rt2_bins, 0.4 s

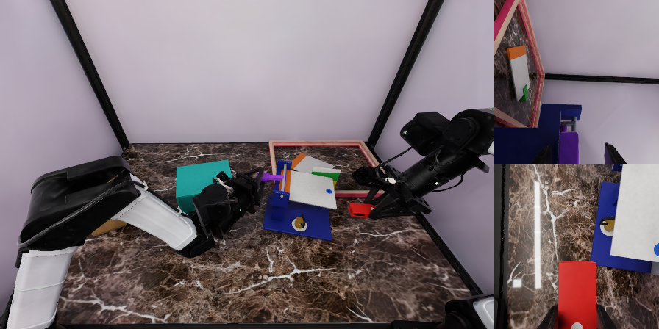R 213 -277 190, 1 53 -85, 100 -6 -2, 28. L 346 -33 164, 81 -59 6, 1 12 99, 42. Camera -89 1 581, 76 1 -65, 0 -100 -1

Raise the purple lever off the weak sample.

0 153 110 111 130 129 111 255 128 128 127 127 128 127 238
